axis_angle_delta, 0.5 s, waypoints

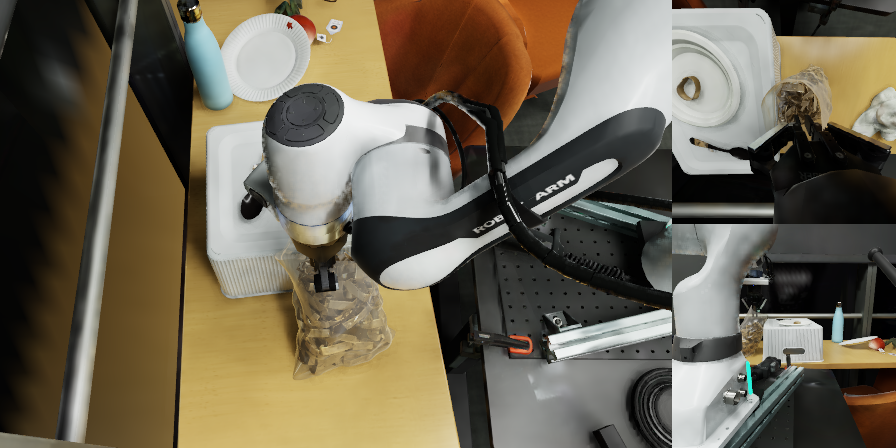R 607 86 202, -2 0 -100, -17 99 1, 16. Camera 568 359 879, 3 -45 -89, -100 -6 -1

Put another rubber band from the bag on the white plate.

position: 0.3 -0.1 -5.0; rotation: -0.43 -0.19 -0.88 4.8; gripper: 1.6
